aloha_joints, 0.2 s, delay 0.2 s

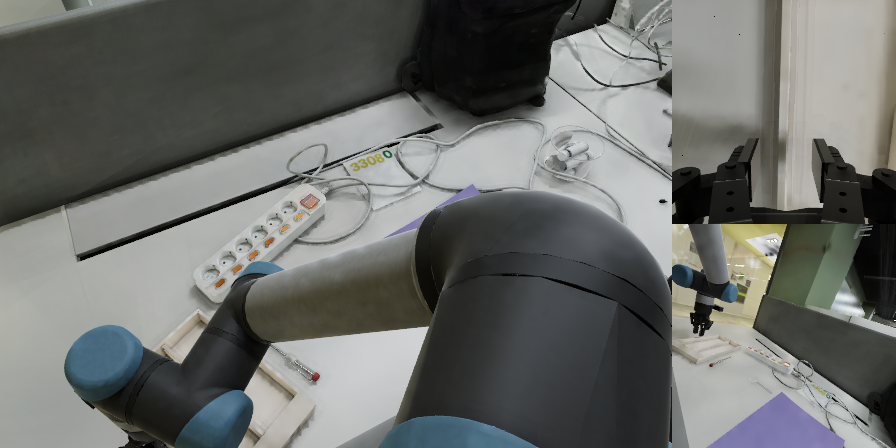R joints -142 -60 108 -138 -90 14, 373 458 63, 0 0 -100, 41 -91 0, 32. Camera 77 339 853, 54 -28 -80, -47 -88 0
[-2.482, -1.040, 1.885, -2.414, -1.570, 0.238, 0.38]

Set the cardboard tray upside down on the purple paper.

[-2.481, -0.973, 1.902, -2.498, -1.570, 0.239, 0.38]
